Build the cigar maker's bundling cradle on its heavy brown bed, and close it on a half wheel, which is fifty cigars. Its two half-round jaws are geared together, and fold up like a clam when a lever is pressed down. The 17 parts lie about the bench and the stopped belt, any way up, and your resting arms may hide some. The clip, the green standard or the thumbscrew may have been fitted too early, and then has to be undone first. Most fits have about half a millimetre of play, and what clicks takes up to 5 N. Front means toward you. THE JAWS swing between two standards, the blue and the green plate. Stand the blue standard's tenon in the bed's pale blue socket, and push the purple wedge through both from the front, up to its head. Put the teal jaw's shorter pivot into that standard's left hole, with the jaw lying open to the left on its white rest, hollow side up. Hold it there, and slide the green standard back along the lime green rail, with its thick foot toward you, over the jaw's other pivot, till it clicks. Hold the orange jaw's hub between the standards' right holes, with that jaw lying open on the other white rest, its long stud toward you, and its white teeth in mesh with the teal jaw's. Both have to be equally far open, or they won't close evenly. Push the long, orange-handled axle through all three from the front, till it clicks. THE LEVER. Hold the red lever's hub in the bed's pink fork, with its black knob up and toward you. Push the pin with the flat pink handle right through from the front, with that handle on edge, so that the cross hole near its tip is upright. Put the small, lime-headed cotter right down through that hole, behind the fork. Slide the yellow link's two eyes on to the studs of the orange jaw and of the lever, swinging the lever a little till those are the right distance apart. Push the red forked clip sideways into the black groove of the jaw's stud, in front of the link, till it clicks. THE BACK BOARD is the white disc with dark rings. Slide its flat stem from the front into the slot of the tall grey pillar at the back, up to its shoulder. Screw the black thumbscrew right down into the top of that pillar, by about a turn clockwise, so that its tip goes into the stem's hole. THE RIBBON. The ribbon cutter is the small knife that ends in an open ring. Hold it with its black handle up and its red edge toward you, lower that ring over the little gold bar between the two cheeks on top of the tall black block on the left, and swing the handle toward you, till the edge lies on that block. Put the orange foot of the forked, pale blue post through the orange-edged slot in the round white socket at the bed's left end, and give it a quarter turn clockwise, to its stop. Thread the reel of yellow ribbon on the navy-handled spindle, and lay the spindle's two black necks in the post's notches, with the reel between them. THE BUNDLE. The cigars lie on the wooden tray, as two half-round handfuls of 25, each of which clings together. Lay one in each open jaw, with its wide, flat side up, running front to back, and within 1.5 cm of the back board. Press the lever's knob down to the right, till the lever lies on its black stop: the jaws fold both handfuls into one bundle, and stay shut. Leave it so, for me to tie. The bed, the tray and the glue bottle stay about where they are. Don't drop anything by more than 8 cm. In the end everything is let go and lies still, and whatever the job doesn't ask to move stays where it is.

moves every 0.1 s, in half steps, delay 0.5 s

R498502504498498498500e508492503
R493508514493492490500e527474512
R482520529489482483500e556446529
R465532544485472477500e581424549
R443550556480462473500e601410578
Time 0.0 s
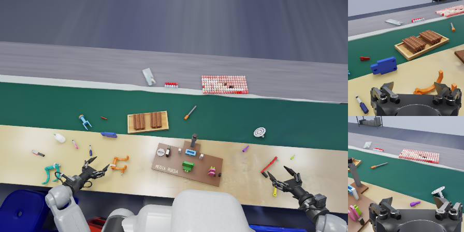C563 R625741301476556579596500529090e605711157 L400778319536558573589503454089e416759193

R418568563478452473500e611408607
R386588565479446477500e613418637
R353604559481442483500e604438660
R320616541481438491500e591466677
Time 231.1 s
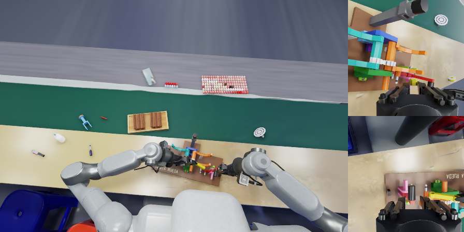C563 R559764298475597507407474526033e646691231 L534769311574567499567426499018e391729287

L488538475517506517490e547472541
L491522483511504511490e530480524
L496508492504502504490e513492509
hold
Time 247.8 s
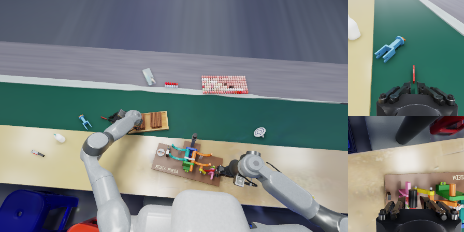C563 R558775298475597506407474525033e646691233 L385807399424561525530499595015e410708312

L490504503
L490504503
L492506502
L492508502
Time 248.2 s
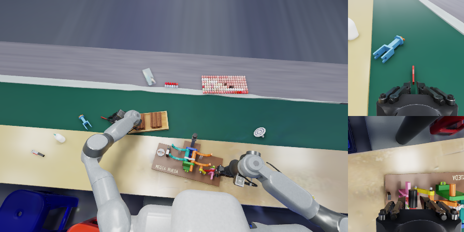C563 R558775298475597506407474525033e646691233 L383809400424560525531499595015e410711311

L492506502
L494504500
L494506500
L494508502
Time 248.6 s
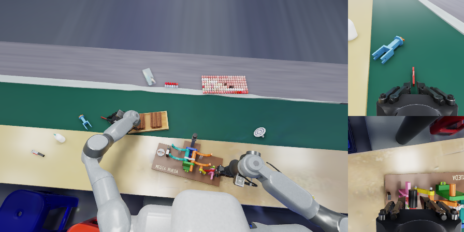C563 R558775298475597506407474525033e646691233 L381810400424560525531499595015e410712311

L492506502
L494502502e496512494
Le496510494
L500504496
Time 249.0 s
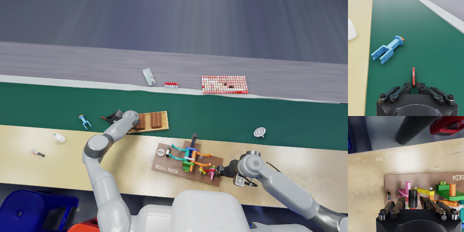C563 R558775298475597506407474525033e646691233 L379811401424560525531499595015e410713311

hold
hold
hold
hold
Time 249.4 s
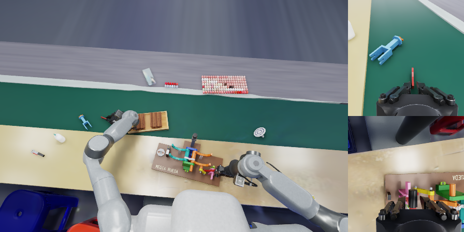C563 R558775298475597506407474525033e646691233 L379812401424560526532499595015e410715310

L498500500500500500485
L500500500500500500485
L500500500500500500492
hold
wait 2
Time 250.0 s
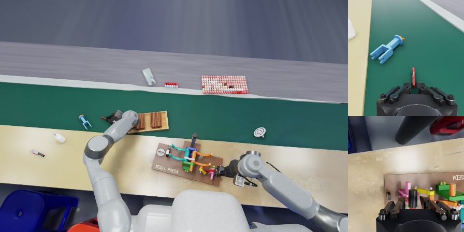C563 R558775298475597506407474525033e646691233 L379812401424560525531499595015e410715310

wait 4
L506494508500504500497e498496500
L526480528500514498497e494484500
L553456555502530498497e488466503
L583432577506544498497e482450501
L615416583506554496497e478438499
L645402579504564496497e474430496
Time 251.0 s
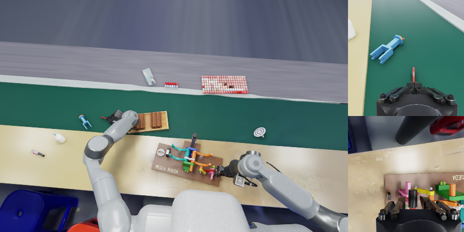C563 R558775298475597506407474525033e646691233 L379812401424560526531499595003e410715310

L670388568506572498497e471422490
L689382540506576498497e469418484
L705380507504578498497e467418478
L711382473502580500497e466420470
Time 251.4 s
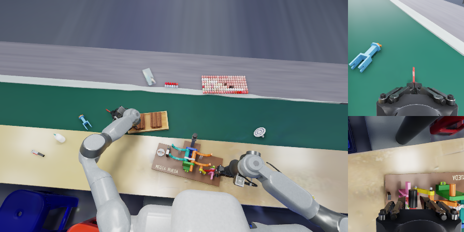C563 R558775298475597506407474525033e646691233 L391802413433560544553497585003e407708310

L707390437502578502497e466424466
L693402406502576504497e468430462
L673416385500570506497e469438460
L648432373500562508497e474446462
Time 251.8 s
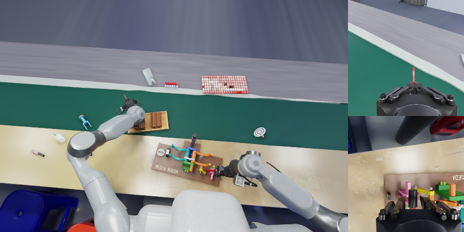C563 R558775298475597506407474525033e646691233 L425780425465559573588494548003e401693307

L624446372500556506497e478456463
L595462384498546506497e480466467
L563474410498532506497e486476475
L537484444500518504497e493486486
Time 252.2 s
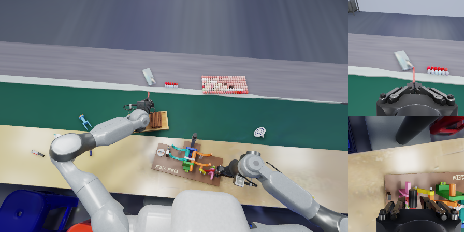C563 R558775298475597506407474525033e646691233 L465758412507557582600495495003e394678301

L513494477500508502497e496494494
L502500494
hold
hold
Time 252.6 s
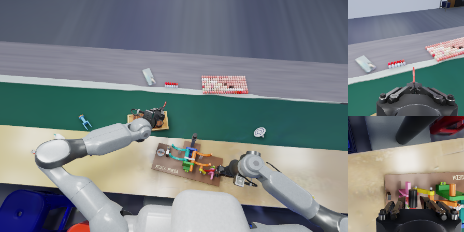C563 R558775298475597506407474525033e646691233 L488748389532559574592500460003e390670294

hold
L512498495500504500497e504496504
L547494481500518504497e517488513
L592492458500536508497e534474526
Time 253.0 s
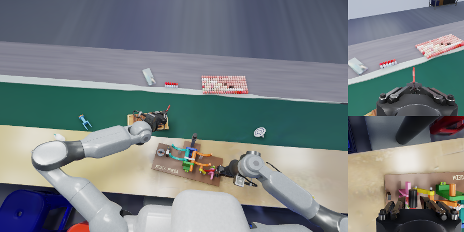C563 R558775298475597506407474525033e646691233 L491747384536559572589501455003e389669293

L628492432501550512497e552462535
L642498405499562518497e569452540
L641510375495570524497e581444539
L623522354494572530497e590440535
L596536342492572537497e600438530
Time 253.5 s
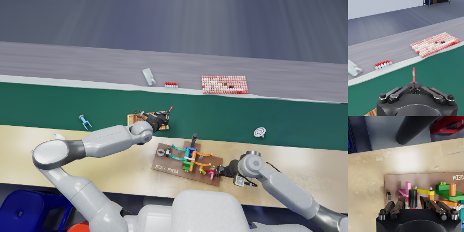C563 R558775298475597506407474525033e646691233 L498746381541560569585502447003e392667294

L564544338488570541497e606440522
L531548346489564543497e605444514
L502546366489554543497e601450506
L481542385491544543497e590458500
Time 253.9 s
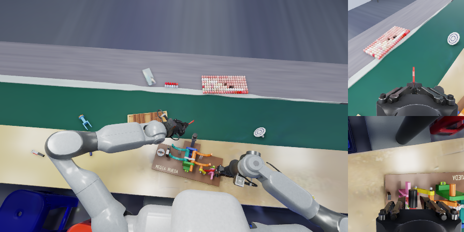C563 R558775298475597506407474525033e646691233 L522747362557567548557509418003e403659301

L471532414494536536497e576466495
L474520437496526526497e558474494
L480512465497514516497e534486496
L491506487498506508497e514494499
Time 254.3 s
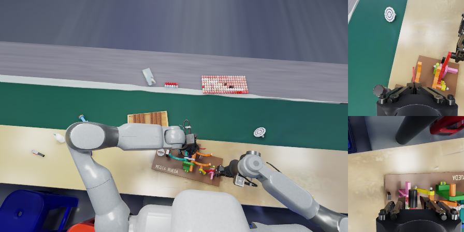C563 R558775298475597506407474525033e646691233 L536758325548587510502510401003e426646306

L498502496
hold
hold
hold
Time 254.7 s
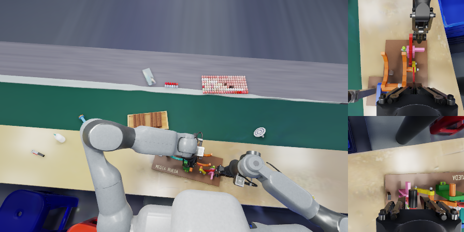C563 R558775298475597506407474525033e646691233 L531764309527596497478503403003e440639305

L504528502e511518515
L508594503e533556544
L508646496e552590563
L501630486e545582551
L499562490e521542523
L500514500
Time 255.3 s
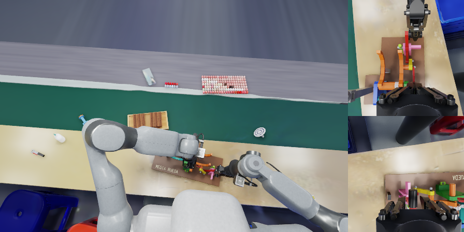C563 R558775298475597506407474525033e646691233 L530765308525597496476502403003e443641306

hold
hold
hold
R502490500 L500500500500498498497
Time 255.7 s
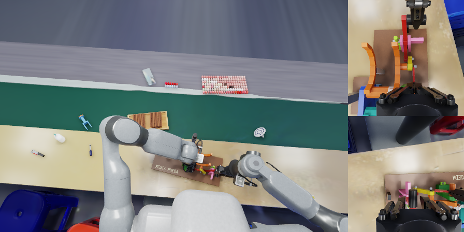C563 R558775298475597506407474525033e646691233 L531787307525597496476502403003e450653315

R504480498 L498498500
R502480500 L496498496
R502482502 L500500496
R504482500 L504502498
R504480502 L506504498
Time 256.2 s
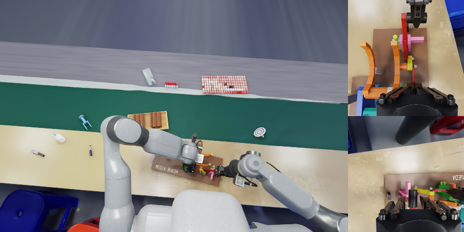C563 R558775298475597506407474525033e646691233 L532787307525597496476502403003e450654315

R502486502 L504502500
R500486502 L504500500
R502486500 L504500500
R502484502 L506502498
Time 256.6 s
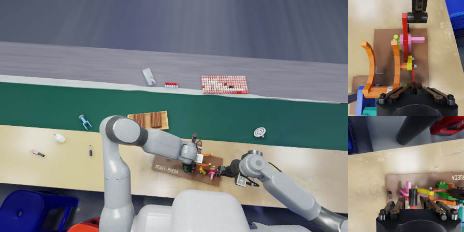C563 R560772298476597506407475525033e646692231 L532787308526597496477502403003e449654315

R502486500 L506502498
R502488502 L504500498
R500492502 L504500500
R498496502 L506502500
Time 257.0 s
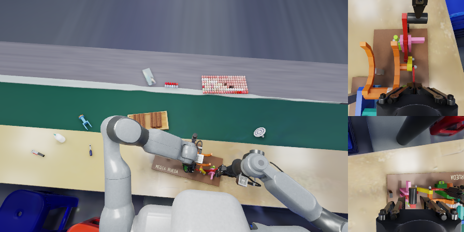C563 R560769298476597506407475525033e646692230 L532788307525597496477502403003e450654316

L506502500
hold
L504500502
L504500502
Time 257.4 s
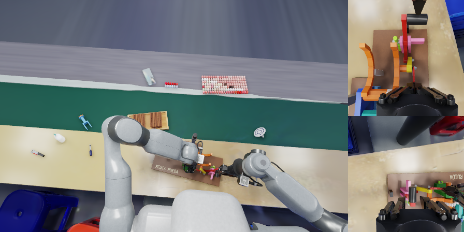C563 R561767298476597506407475525033e646692230 L533788307525597496477502403003e451655316

hold
L502500502
hold
L502500500
L504502500
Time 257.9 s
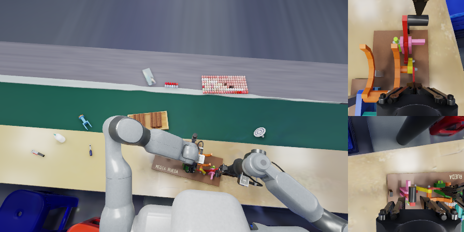C563 R561767298475597506407475525033e646692230 L534789307526597496477502403003e451655316

L504502498
L504504498
L506504498
L506504496
L508504496
L506504496
L506504498
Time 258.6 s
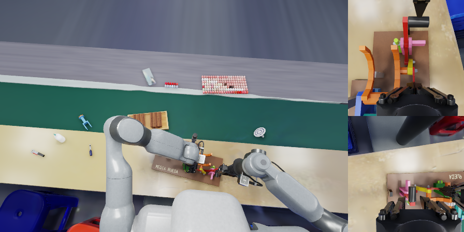C563 R561767298475597506407475525033e646692230 L534789307526597496477502403003e452655316

hold
hold
hold
hold
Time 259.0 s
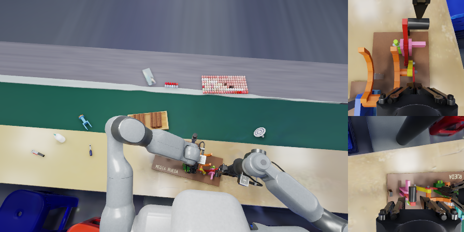C563 R561767298475597506407474525033e646692230 L535790307526597496477502403003e453656317

L500500498498500498516
L500500498498500498516
L500500498500500500513
hold
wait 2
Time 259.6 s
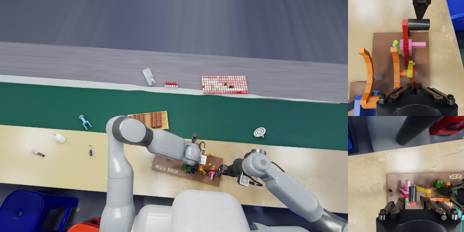C563 R561767298475597506407474525033e646692230 L536790307526597496477502403004e454657317

hold
hold
hold
hold
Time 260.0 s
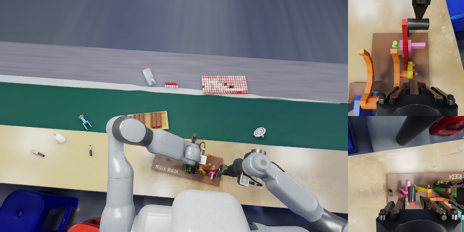C563 R561767298475597506407474525033e646692230 L536790306526596496477502403018e454657317

hold
L498494502502500498500e492498498
L496480504512500493500e474490496
L496462504523500487500e455482491
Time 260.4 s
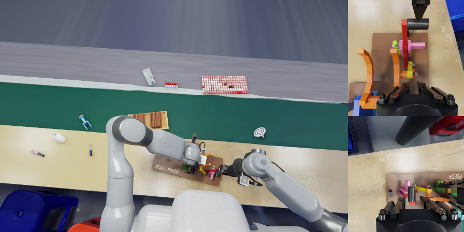C563 R561767298475597506407474525033e646692230 L536790306526596496477502403018e453656317

L494446494527502482500e443476485
L491436489527504480500e439476482
L493438486525504480500e445480481
L495458486515502487500e465488488
L497484488506502496500e488496495
L502496496
